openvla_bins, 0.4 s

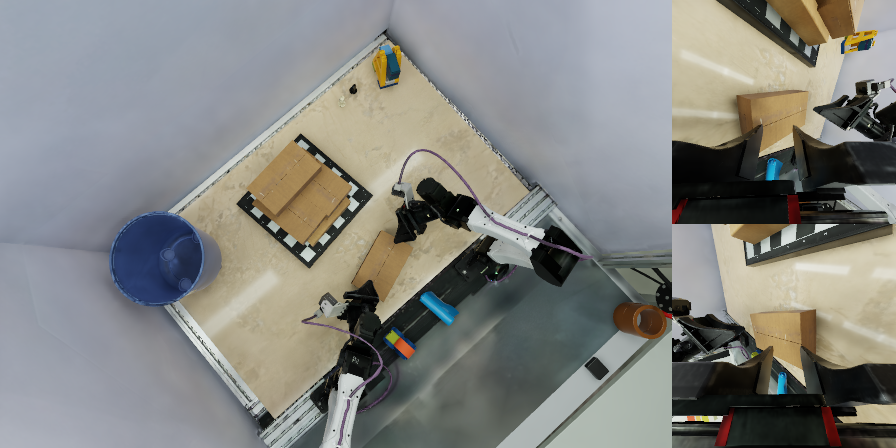R 190 33 1256, -73 32 60, 42 -49 77, 44. L 85 192 1230, -9 -71 70, 32 -69 -65, 46. Camera 1353, 0 -11 -99

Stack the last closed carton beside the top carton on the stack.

126 121 131 129 131 134 143 133 127 124 131 130 134 143
